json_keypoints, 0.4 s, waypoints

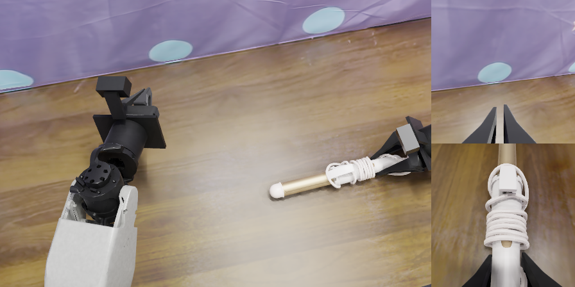R 399 -303 23, -1 76 -64, 100 2 0, 28. L 576 86 163, 82 -41 -39, -35 -91 22, 7. Camera 174 71 966, 34 -9 -94, -25 -97 0
{"right": {"points": [401.0, -394.4, 100.0, 375.5, -303.1, 22.6, 423.0, -302.2, 22.6]}, "left": {"points": [477.3, 134.9, 209.7, 571.6, 73.3, 166.1, 581.0, 97.9, 160.2]}}

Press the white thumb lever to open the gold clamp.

{"right": {"points": [400.8, -394.2, 100.2, 389.0, -302.7, 22.7, 409.0, -302.4, 22.7]}, "left": {"points": [463.9, 261.2, 214.4, 568.1, 216.2, 173.3, 575.1, 242.4, 171.3]}}
